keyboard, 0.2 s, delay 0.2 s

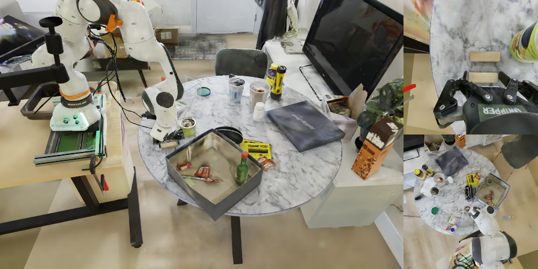R -167 900 892, -7 97 25, 97 1 25, 88. Camera 907, 0 68 73, 100 1 0

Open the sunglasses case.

> d1
